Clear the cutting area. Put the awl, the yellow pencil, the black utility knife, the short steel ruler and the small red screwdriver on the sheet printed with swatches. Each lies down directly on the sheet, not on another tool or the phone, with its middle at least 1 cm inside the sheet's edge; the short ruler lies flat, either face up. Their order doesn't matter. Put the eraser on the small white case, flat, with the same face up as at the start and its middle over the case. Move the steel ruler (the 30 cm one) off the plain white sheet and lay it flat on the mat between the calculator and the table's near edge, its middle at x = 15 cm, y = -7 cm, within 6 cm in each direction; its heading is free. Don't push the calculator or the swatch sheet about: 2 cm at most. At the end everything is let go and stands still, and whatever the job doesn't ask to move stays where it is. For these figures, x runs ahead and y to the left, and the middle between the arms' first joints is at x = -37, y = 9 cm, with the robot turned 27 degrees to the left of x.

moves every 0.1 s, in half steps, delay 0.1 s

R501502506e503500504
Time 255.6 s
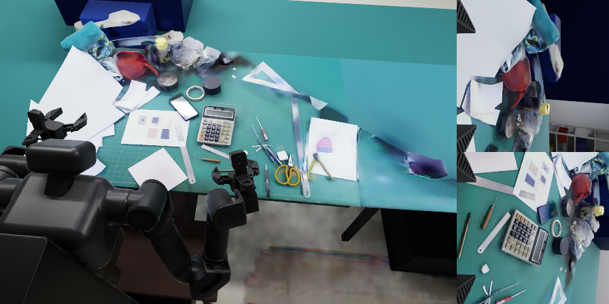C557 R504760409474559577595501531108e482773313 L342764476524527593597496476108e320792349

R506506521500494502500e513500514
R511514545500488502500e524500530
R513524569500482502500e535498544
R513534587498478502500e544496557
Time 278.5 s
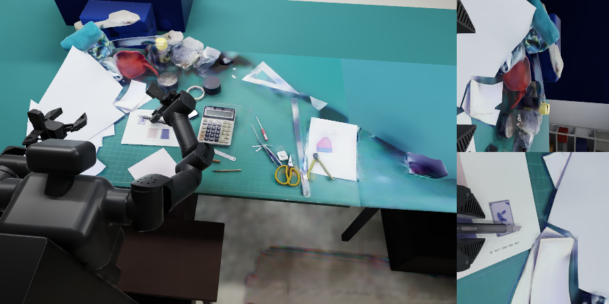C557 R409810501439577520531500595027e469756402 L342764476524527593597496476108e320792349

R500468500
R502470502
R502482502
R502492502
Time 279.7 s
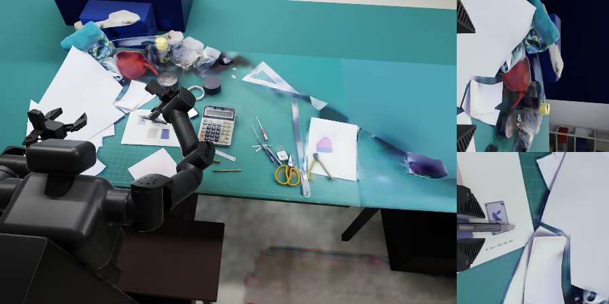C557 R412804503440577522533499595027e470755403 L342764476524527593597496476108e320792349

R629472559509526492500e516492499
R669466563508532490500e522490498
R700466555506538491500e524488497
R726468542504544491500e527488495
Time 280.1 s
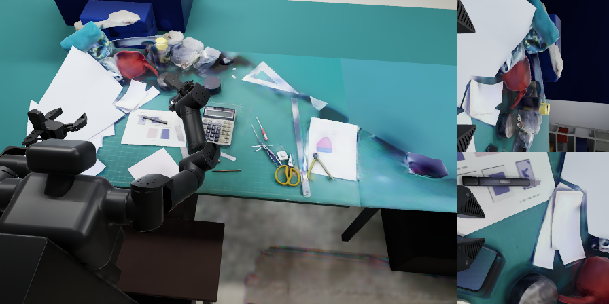C557 R444798514452579537552491585027e474753402 L342764476524527593597496476108e320792349

R740474519500548492500e529488494
R747486491497548493500e531488492
R740498464493548495500e533488490
R724510439489546498500e532490488
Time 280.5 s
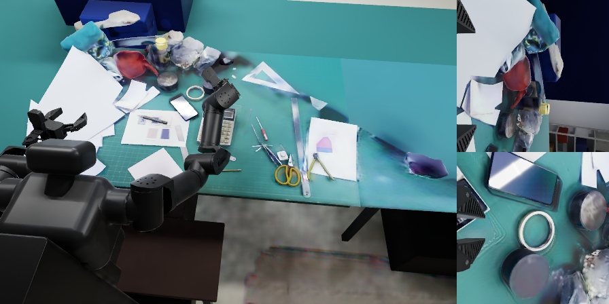C557 R488795515470583548573488567027e479751401 L342764476524527593597496476108e320792349

R701522421486542501500e530490488
R670530410485540505500e526492489
R639534408485534507500e524494487
R607536412487528507500e520498488
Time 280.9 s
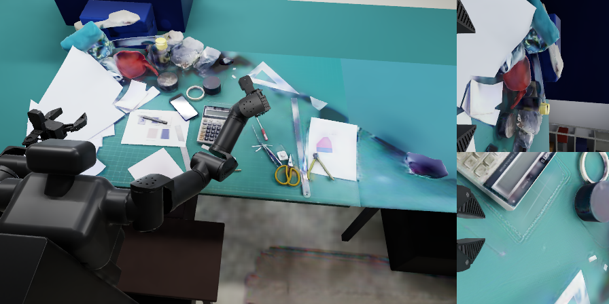C557 R530800496485588545591494541027e485749399 L342764476524527593597496476108e320792349

R579534424489522506500e516500489
R550530442491516506500e513500491
R528520464493510505500e509498494
R509510484e504498499
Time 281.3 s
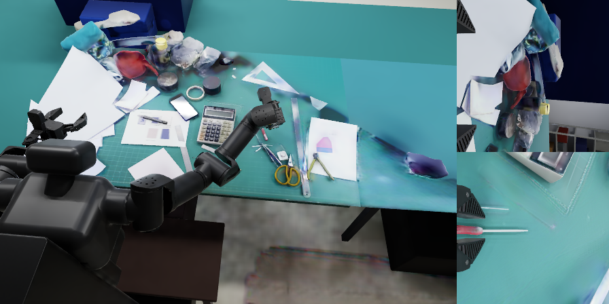C557 R542806485487590541595500530027e488748397 L342764476524527593597496476108e320792349

R503502495
hold
hold
hold
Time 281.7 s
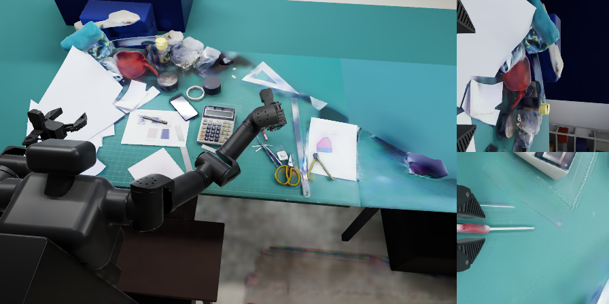C557 R543806484487591540595500530027e488748397 L342764476524527593597496476108e320792349

hold
R498506500
R498510502
R498512502
R498510502
R500510502
R500510500
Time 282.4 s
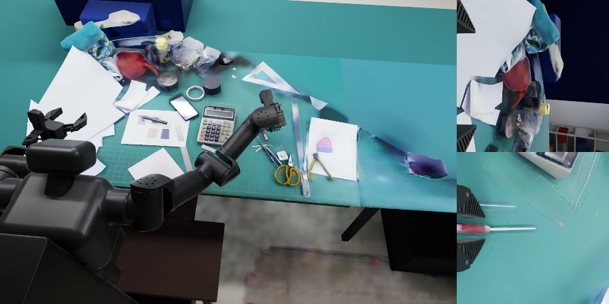C557 R543808484487591540595500530027e488748397 L342764476524527593597496476108e320792349

R500508500
R500506500
R500508500
R500508502
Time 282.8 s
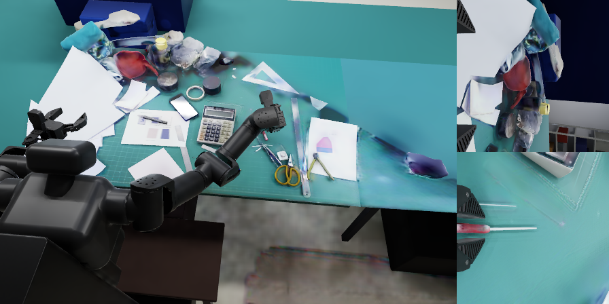C557 R543809484487591540595500530027e488748397 L342764476524527593597496476108e320792349

R498508500
R500504502
R500504502
R500506500
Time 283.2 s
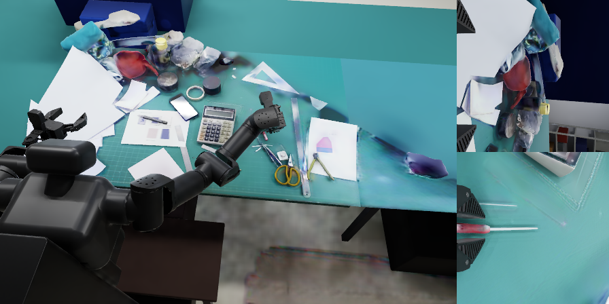C557 R543810484487591540595500530027e488748397 L342764476524527593597496476108e320792349

R500504502
R500506500
R500506500
R500506502
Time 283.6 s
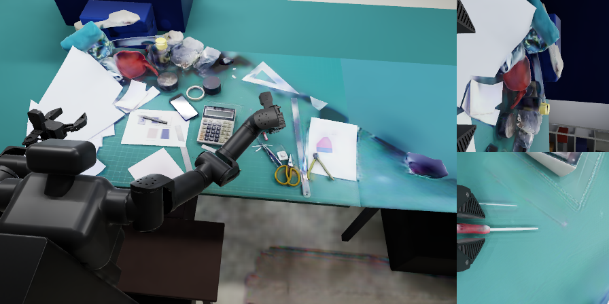C557 R543811484487591540595500530027e488748397 L342764476524527593597496476108e320792349

R500506500
hold
hold
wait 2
R500500502500500500474
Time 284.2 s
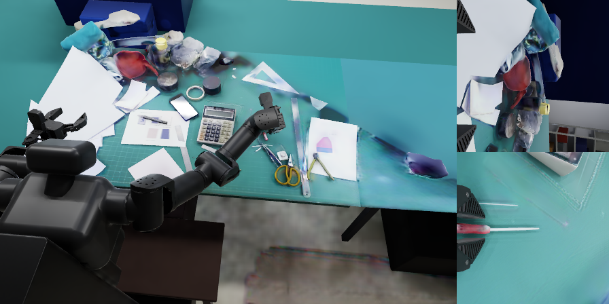C557 R543812484487591540595500530027e488748397 L342764476524527593597496476108e320792349

R500500502500502500474
R500500500500500500482
R500500498500500500489
R500500500500500500489
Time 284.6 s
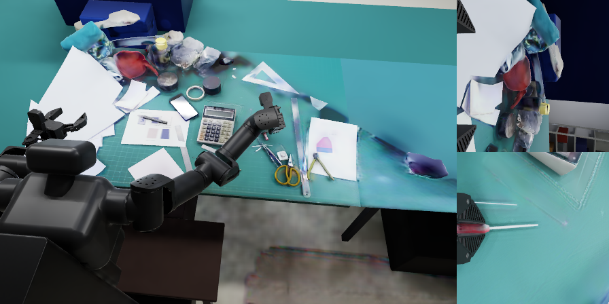C557 R543812485487591540595500530013e488748397 L342764476524527593597496476108e320792349

R500500500500500500489
R500488500
R500476500
R500468502
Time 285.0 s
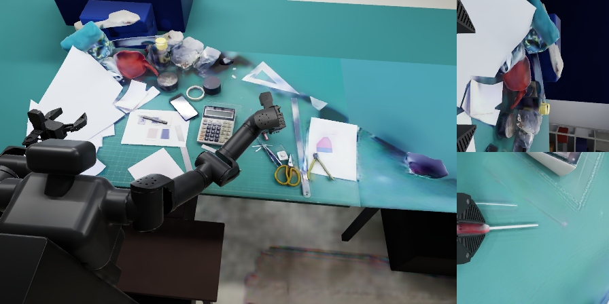C557 R543810484487591540596501530013e488748397 L342764476524527593597496476108e320792349

R500468502
R500478502
R500490502
hold
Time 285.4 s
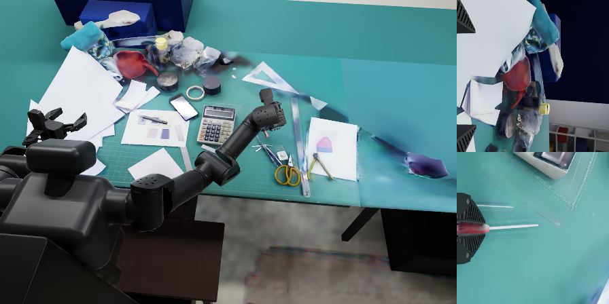C557 R543806484487591541596500530013e488747397 L342764476524527593597496476108e320792349

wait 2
R497496505e498502500
R483490518502496498490e494500503
R464480537506488497490e491500508
R444474558507482495490e488496510
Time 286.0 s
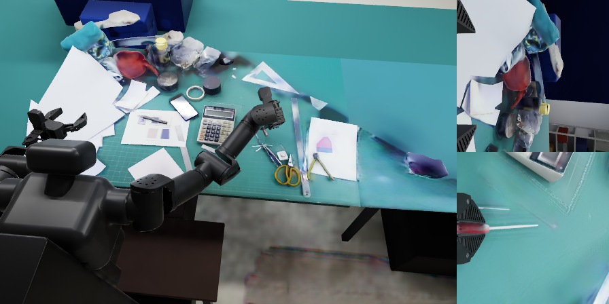C557 R539804488486590541594499533013e487747398 L342764476524527593597496476108e320792349

R422470572509478494490e483494516
R401464580509474492490e479492518
R379464582509468494490e477492521
R361468580507464495490e474490521
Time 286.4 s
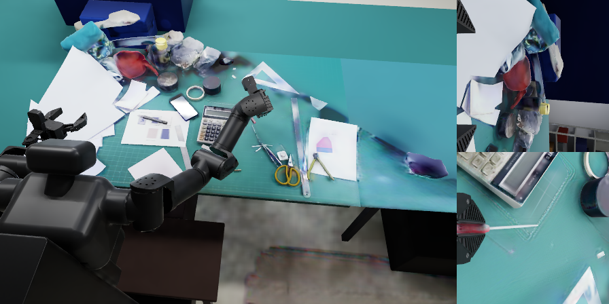C557 R523798501482588544588495547013e484746401 L342764476524527593597496476108e320792349

R345474573507462495490e472490522
R330482561505462495490e471494520
R324494546501460496490e471494520
R320504528499460494490e469492520
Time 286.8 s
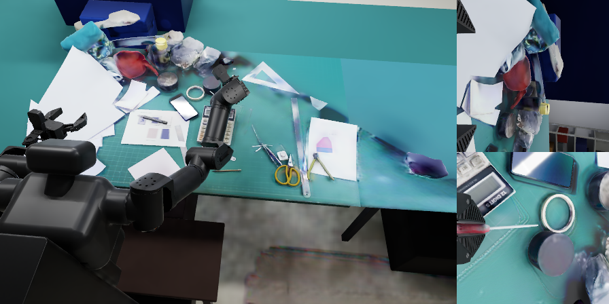C557 R486794515471587541570491570013e478745405 L342764476524527593597496476108e320792349

R323512512497460494490e470494516
R328524494495462497490e472496514
R344532481493466497490e474496513
R362538470491468496490e476496511
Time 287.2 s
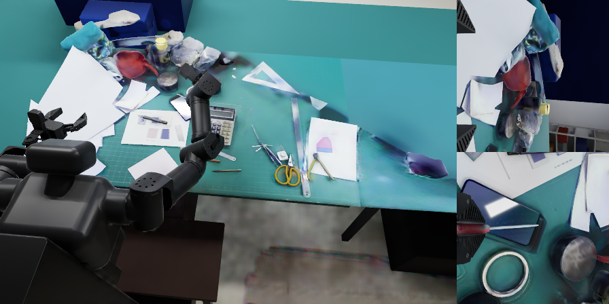C557 R454797515463588531552492585013e473744408 L342764476524527593597496476108e320792349

R381540464489472496490e478496510
R403538462491476498490e483496507
R426534463493482497490e489498504
R450526471493488497490e491498504
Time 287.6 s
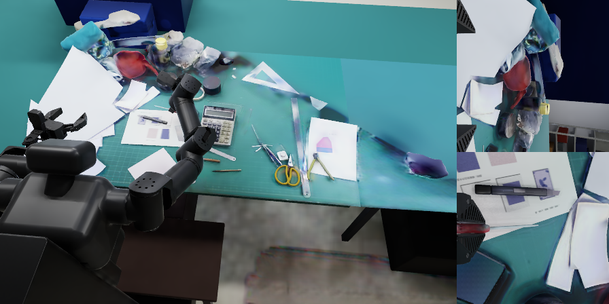C557 R431805508459590517535498594013e469743410 L342764476524527593597496476108e320792349

R473514485495492497490e493498503
R489504496e494498503
hold
hold
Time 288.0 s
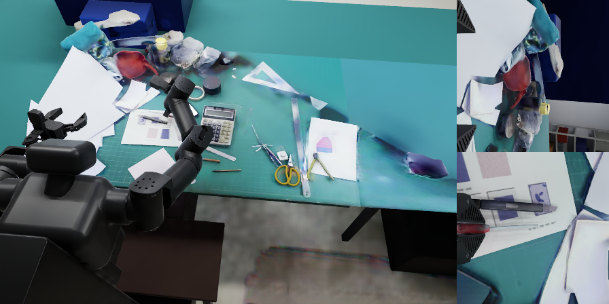C557 R426808505460591513531500595013e468743410 L342764476524527593597496476108e320792349

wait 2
R500506500e500504498
R500520500e498508498
R498526500e495510497
R500518498e498506498
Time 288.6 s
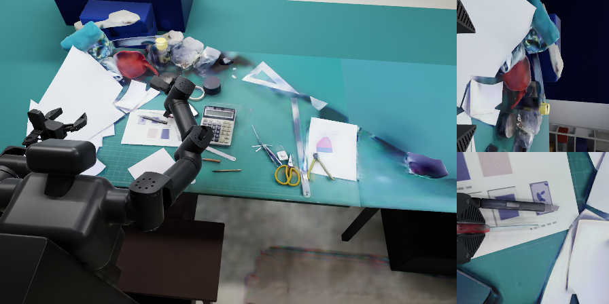C557 R426810505460591513530500595013e468744410 L342764476524527593597496476108e320792349

R498506500
hold
hold
hold
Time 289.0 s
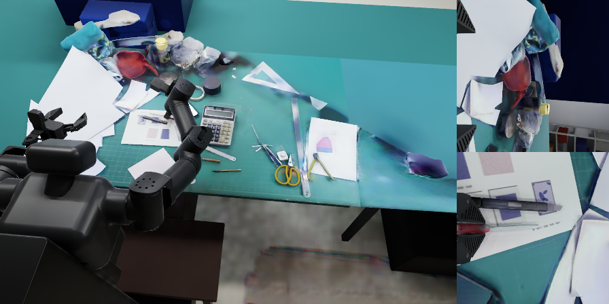C557 R426811505460591512531500595013e467744410 L342764476524527593597496476108e320792349

hold
R498500500500500502520
R500500500500500500520
R502500500500502500518
R502500500500502500508
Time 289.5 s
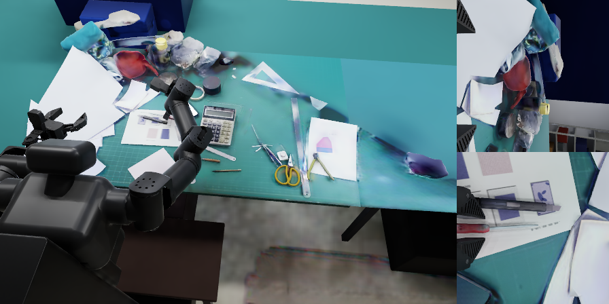C557 R426811505460591513531500595030e467744410 L342764476524527593597496476108e320792349

hold
hold
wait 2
R500488500
R500476500
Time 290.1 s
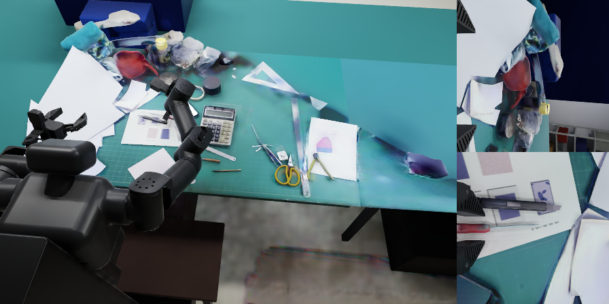C557 R426811505460591513531500595032e467744410 L342764476524527593597496476108e320792349

R500468500
R498474502
R498486502
R500496500
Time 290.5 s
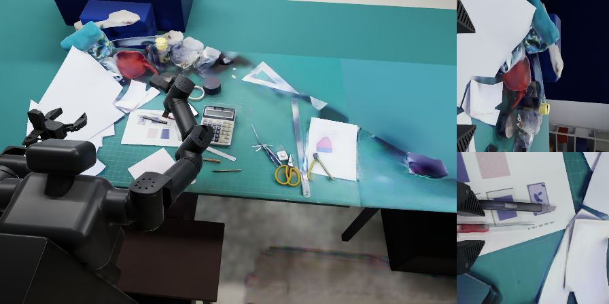C557 R426807505460591513531500595032e469743410 L342764476524527593597496476108e320792349

hold
hold
R506494501502498498500e508496498
R530480507505498495500e526486497
R561462511512498488500e549472493
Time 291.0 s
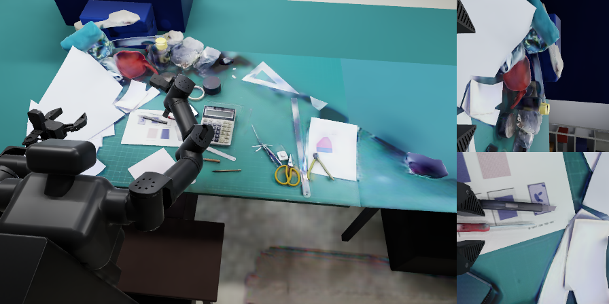C557 R427806505460591514531499595032e471742410 L342764476524527593597496476108e320792349

R593450509515500481500e572460484
R613450495514500477500e587448475
R630460475510500476500e598440461
R640476447503502475500e604436445
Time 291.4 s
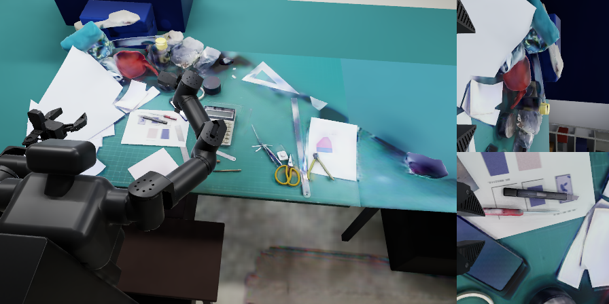C557 R448796504473594522530486595032e487732404 L342764476524527593597496476108e320792349

R645496419498506478500e603436431
R640514392491508483500e598440416
R630530369486512489500e588450406
R609540357482514493500e575460402
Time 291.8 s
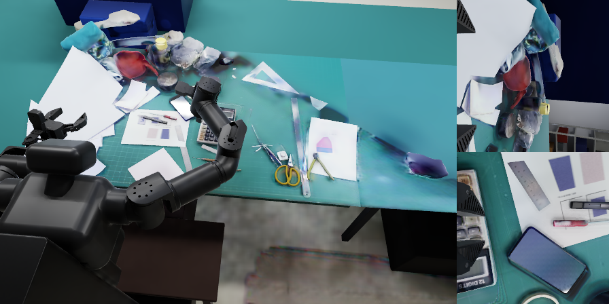C557 R472797487484597520533487594032e504722391 L342764476524527593597496476108e320792349

R582544356482514499500e560470407
R556542369484514503500e545480416
R535534397487510505500e530488435
R514520436493506503500e517494460
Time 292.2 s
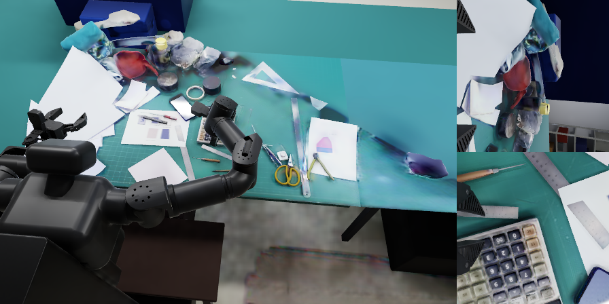C557 R487805461485598510542498591032e516717375 L342764476524527593597496476108e320792349

R505508475e507498484
R501502494
hold
hold
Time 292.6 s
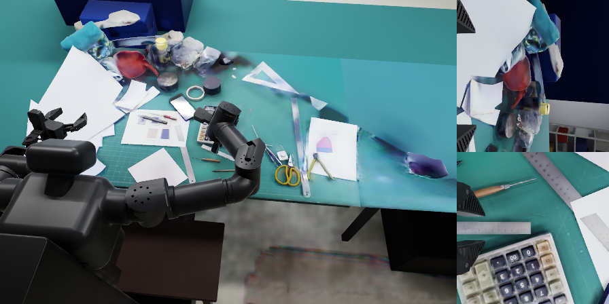C557 R489807455484598508544500590032e517716370 L342764476524527593597496476108e320792349

hold
R500506500
R500510500
R500512498
R500514498
R498512498
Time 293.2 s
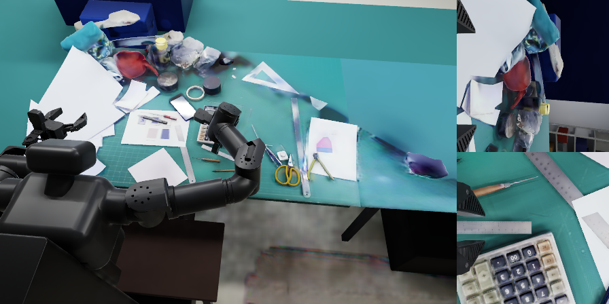C557 R489808455484598508544499590032e517716370 L342764476524527593597496476108e320792349

R498512498
R498510498
R500510498
R500508500
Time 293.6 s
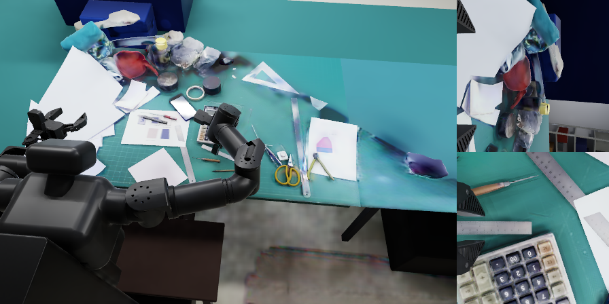C557 R489810455484598508544499590032e517717371 L342764476524527593597496476108e320792349

R500508500
R498508500
R498508498
R498508498
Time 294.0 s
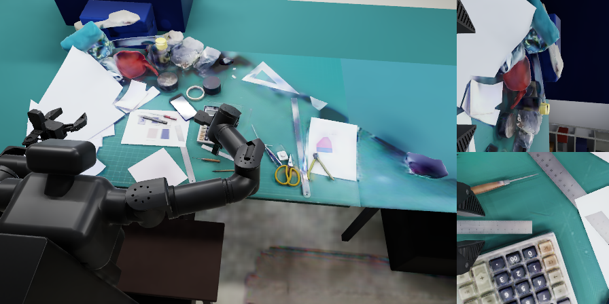C557 R489811455484598508544500590032e517717371 L342764476524527593597496476108e320792349

R500508498
R500508498
R500508498
R500506498
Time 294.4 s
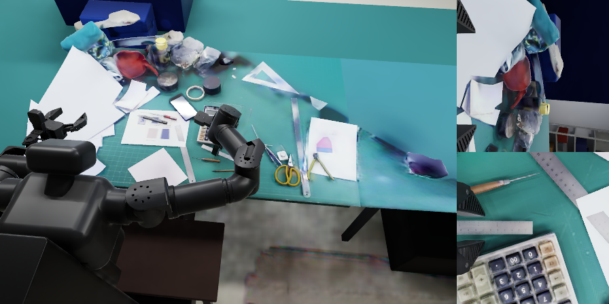C557 R489812455484598508544500590032e517717371 L342764476524527593597496476108e320792349

R498506498
R498508500
R498506500
R500504498
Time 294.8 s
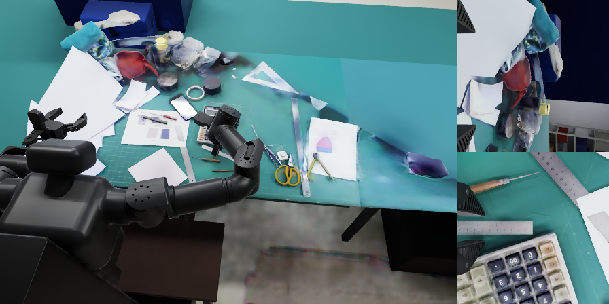C557 R489813455484598508544500590032e517718371 L342764476524527593597496476108e320792349

hold
hold
R500502498498500500468
R500502500498500500468
R500500500500500498476
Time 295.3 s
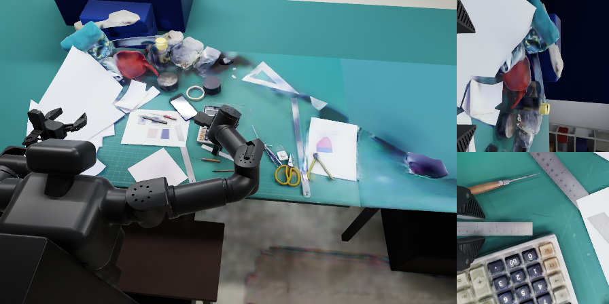C557 R488813455484598508544500590018e517718371 L342764476524527593597496476108e320792349

R502502500500500498483
R502502498500500500483
R502502498500500500483
hold
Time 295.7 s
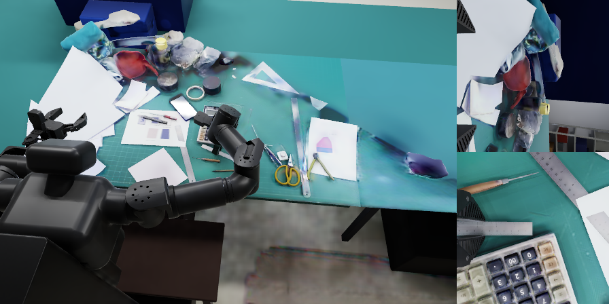C557 R488813455484598508544500590018e517718371 L342764476524527593597496476108e320792349

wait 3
R502490498
R502478498
R498466502
R495462507
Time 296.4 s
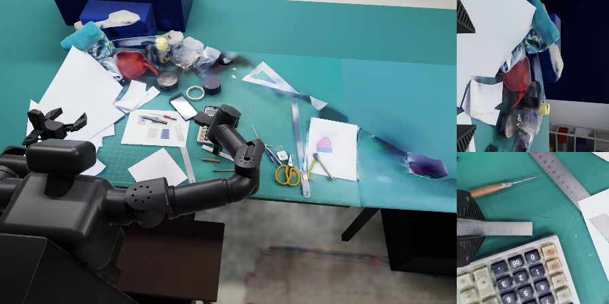C557 R489811454485599507544501590018e517717371 L342764476524527593597496476108e320792349

R496460509
R498462509
R498462509
R497464507
